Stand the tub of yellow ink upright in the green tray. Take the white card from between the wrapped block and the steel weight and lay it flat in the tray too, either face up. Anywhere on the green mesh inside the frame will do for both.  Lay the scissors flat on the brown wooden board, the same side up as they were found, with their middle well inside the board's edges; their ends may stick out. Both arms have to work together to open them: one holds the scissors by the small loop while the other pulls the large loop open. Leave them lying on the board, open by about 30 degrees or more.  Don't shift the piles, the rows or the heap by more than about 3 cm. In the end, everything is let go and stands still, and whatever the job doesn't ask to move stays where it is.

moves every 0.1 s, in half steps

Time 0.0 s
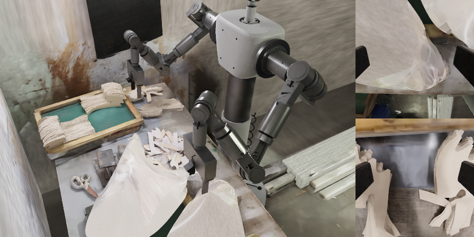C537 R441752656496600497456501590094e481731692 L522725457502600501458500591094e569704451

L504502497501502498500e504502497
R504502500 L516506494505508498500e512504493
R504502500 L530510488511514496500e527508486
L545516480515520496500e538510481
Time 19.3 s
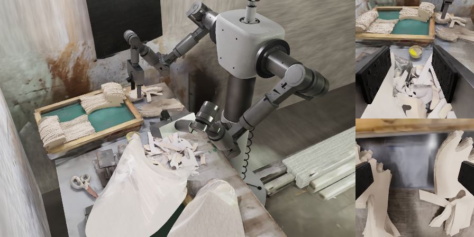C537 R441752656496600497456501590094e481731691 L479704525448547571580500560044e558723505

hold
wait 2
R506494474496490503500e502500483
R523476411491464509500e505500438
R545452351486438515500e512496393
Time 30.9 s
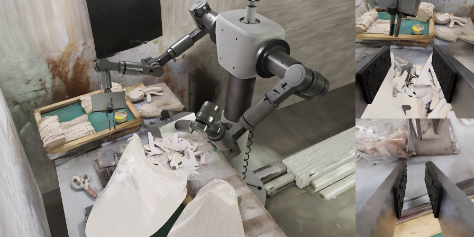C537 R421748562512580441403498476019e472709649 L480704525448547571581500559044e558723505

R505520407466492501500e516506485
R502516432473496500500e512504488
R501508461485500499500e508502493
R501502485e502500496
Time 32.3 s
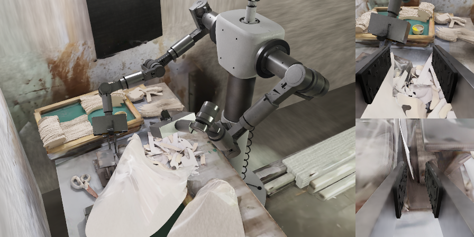C537 R425763537516569429404494473019e475705641 L480704525448547571581500559044e558723505

R508514488e499492493
R501500498
hold
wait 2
R503512495
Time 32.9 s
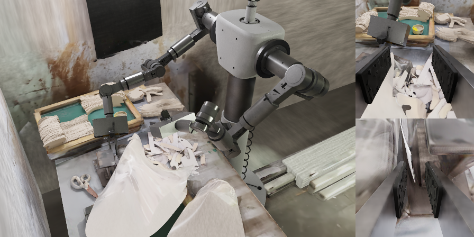C537 R426764536515569430404494473019e475704640 L480704525448547571581500559044e558723505

R502520486501500498500
R502520486
R502514486
R502512487
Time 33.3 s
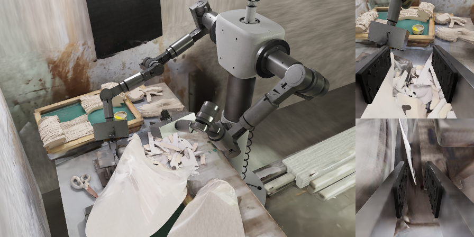C537 R426769533516570430404495473019e473700639 L480704525448547571581500559044e558723505

R502510487
R502512486
R500506491498498499482e487476494
R499500497498500499482e492486498
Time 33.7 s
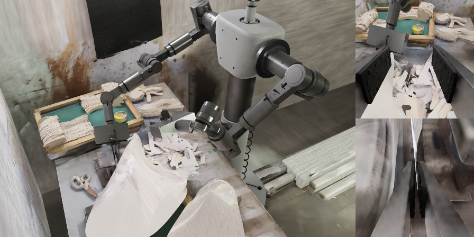C537 R428770531518569430404495471002e471696637 L480704525448547571581500559044e558723505

hold
hold
hold
hold
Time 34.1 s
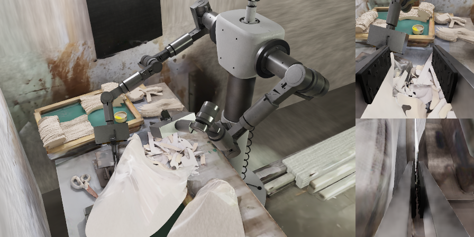C537 R428771531517569430404495472001e471696637 L480704525448547571581500559044e558723505

hold
hold
R497496512500496500500
R493496523
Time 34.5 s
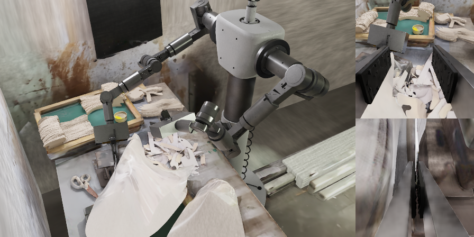C537 R427770532518569430405495471001e470696638 L480704525448547571581500559044e558723505

R493496523500496500500
R496498522500494500500
R497496525500492500500
R496494522
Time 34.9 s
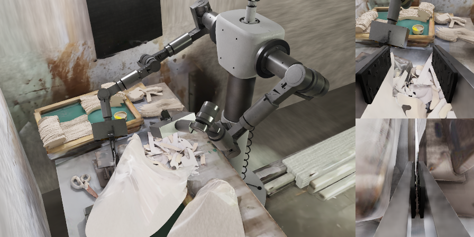C537 R425769537520569431406495467001e469697641 L480704525448547571581500559044e558723505

R494482535500492500500
R494472550500490500499
R491462556500490500499
R493458556503488499499
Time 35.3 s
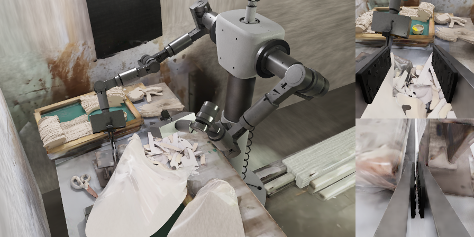C537 R424762547526569432408496461002e468700645 L480704525448547571581500559044e558723505

R485438548503492499499
R477416542
R472406535
R470400530
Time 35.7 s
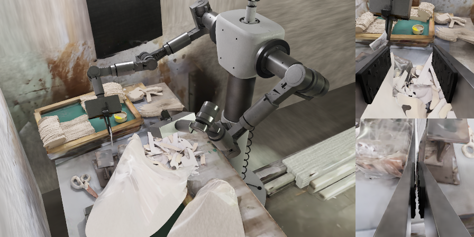C537 R419744556528570434409497459002e464698648 L480704525448547571581500559044e558723505

R481442515
R496486505
R502502501
hold
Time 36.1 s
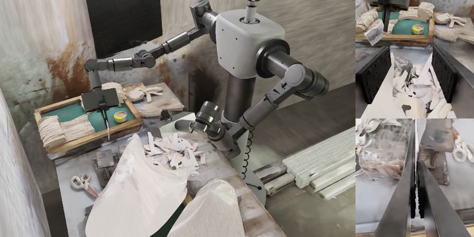C537 R417739557527569433409496459002e462695649 L480704525448547571581500559044e558723505

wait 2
R496504500500498504499e498498499
R479512501505496518499e501500498
R460518501512494535499e502502496
R445520498516490550499e502506496
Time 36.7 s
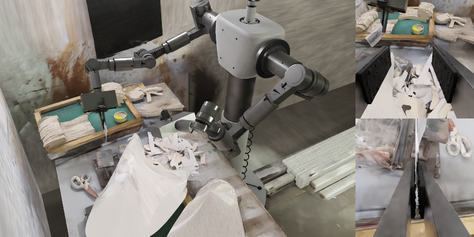C537 R411742558516577438413482455002e463696648 L480704525448547571581500559044e558723505

R438516495519484562499e504510497
R437508487522478570499e504510497
R445494476522472573499e504508497
R458484467522468570499e503508499
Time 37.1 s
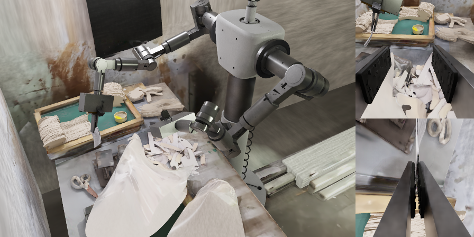C537 R399742554482585451442450436002e463698648 L480704525448547571581500559044e558723505

R474480458519466567499e502508501
R490480455518466560499e501508503
R502484459516468550499e499504502
R508488466511474537499e499504502
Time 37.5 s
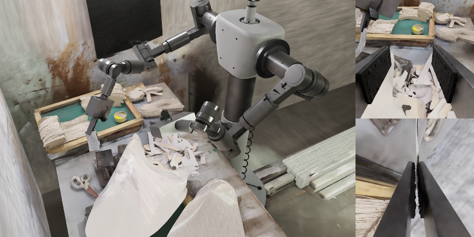C537 R397738544458578453483443420002e464699648 L480704525448547571581500559044e558723505

R506494478506486520499e500502500
R502498492503496508499e500500500
hold
hold
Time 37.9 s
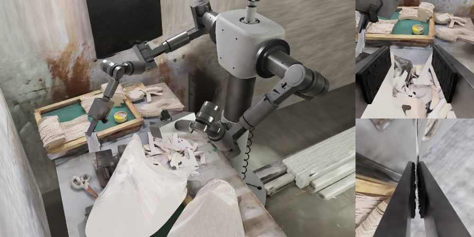C537 R398737542455576453490444418002e464699648 L480704525448547571581500559044e558723505

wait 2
R495498496e503500493
R481494484496502503499e515498478
R467498471494506504499e528500460
R466512466495506502499e540496446
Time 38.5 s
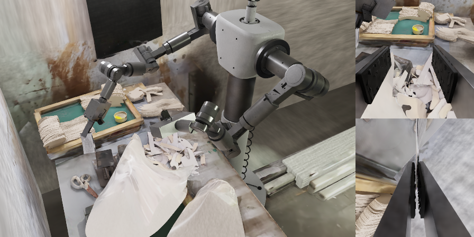C537 R392737538452574453489441420002e468699642 L480704525448547571581500559044e558723505

R483534463e547496440
R505554462501500498499e550496442
R525566463504496495499e547494449
R534562467506494496499e537492460
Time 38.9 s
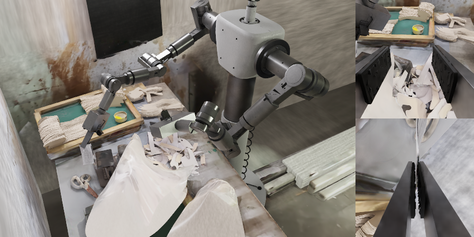C537 R393748531453575454489443419002e477698631 L480704525448547571581500559044e558723505

R529540476504494497499e523496476
R514514489e509500491
R504502497
hold
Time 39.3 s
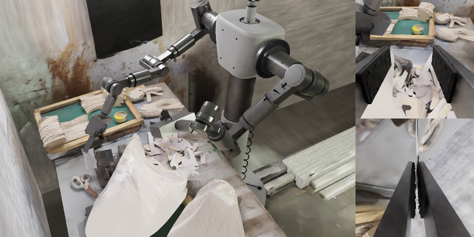C537 R395751529454576454491444418002e479697628 L480704525448547571581500559044e558723505

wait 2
R503508495e502498496
R508524488e506496492
R509524486e506496492
R503512493e502498496
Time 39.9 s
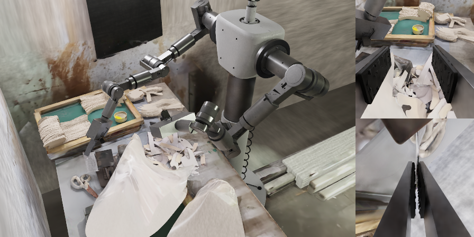C537 R396755527454576454491444418002e480696627 L480704525448547571581500559044e558723505

R501502498
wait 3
R500502500
R500504500
hold
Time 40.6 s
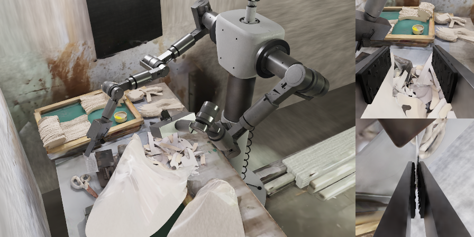C537 R396756527454576453491444418002e480696627 L480704525448547571581500559044e558723505

R500504500
R500506500
R500506500
R500504500
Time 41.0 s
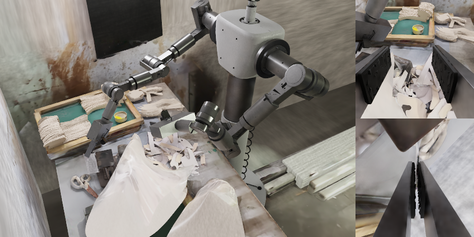C537 R396757527455576453490444418002e480696627 L480704525448547571581500559044e558723505

R500504500
R500506500
R498504499
R498504499
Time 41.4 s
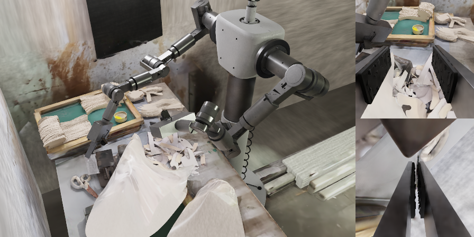C537 R396758527455576454490444418002e480696627 L480704525448547571581500559044e558723505

R500504500
R500504500
R500504500
R498504499
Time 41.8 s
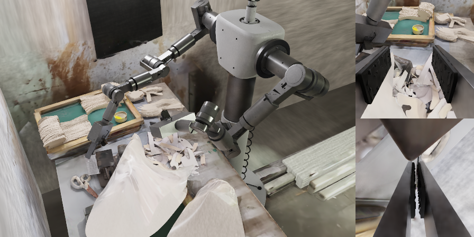C537 R397759527455576454490444418002e480696627 L480704525448547571581500559044e558723505

R497504501
R500504500
R500506500
hold
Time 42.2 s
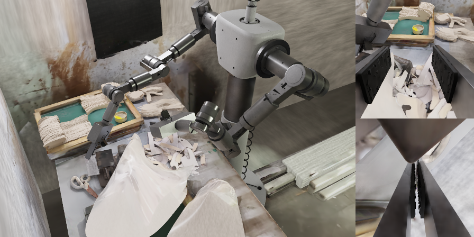C537 R396759527455576453490444418002e480696627 L480704525448547571581500559044e558723505

R500504500
R500500500
R500500500
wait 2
R497506507500502500499
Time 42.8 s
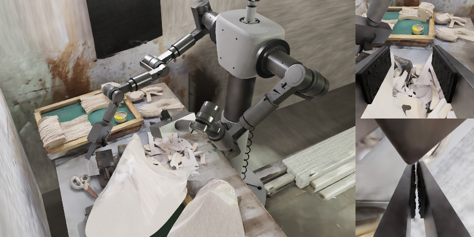C537 R396760526455576453490443418002e480696627 L480704525448547571581500559044e558723505

R497510512
R497510516500504500499
R494508522500506500499
R493506523502506501499
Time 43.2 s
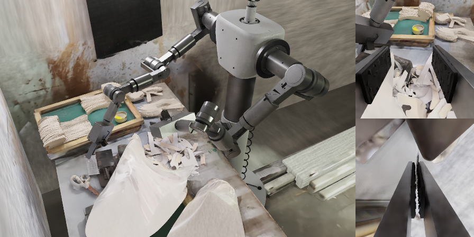C537 R396761529453576454487443419001e481700629 L480704525448547571581500559044e558723505

R493504523502506501499
R493504523500506500499
R493502523500506500500
R493502523500506500499
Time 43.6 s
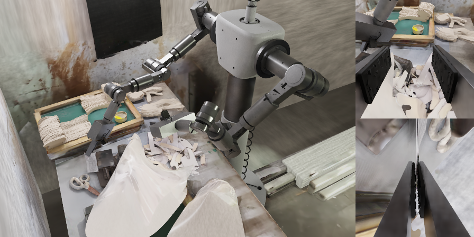C537 R395761534451576457483443420001e482703631 L480704525448547571581500559044e558723505

R494500522500506500499
R493500523500506500499
R491502522500506500499
R491502522500506500499
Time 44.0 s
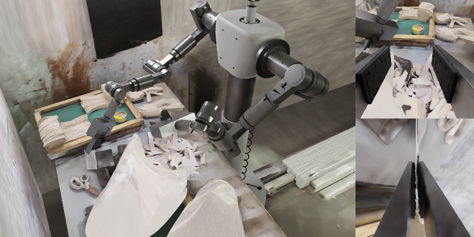C537 R393762539450576459479443420002e482707634 L480704525448547571581500559044e558723505

R494500522500506500499
R494502522500506500499
R493502523500506500499
R493500523500506500499
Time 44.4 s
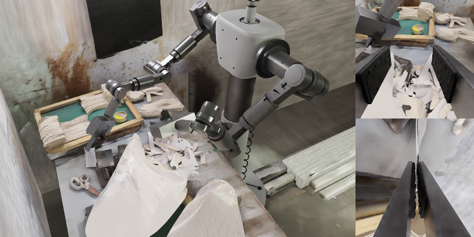C537 R392762544448576461476443422002e483709636 L480704525448547571581500559044e558723505

R491500522502506501499
R491500522502506501499
R494500522500506500499
R496502522
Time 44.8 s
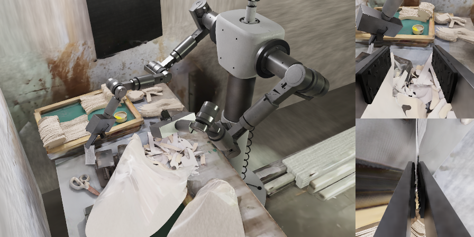C537 R391762549446576464472443422002e483711638 L480704525448547571581500559044e558723505

R496500522500506500499
R499500524500508500499
R503500521
R503502521500504500499
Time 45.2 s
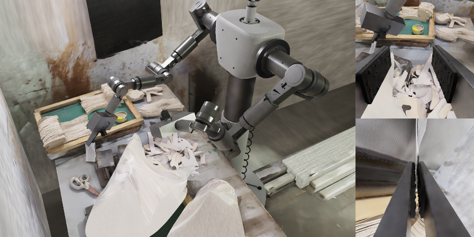C537 R391762553445576466469443424002e485714640 L480704525448547571581500559044e558723505

R502500523500506500499
R505500522500506500499
R505502522500506500499
R507502521500506500499
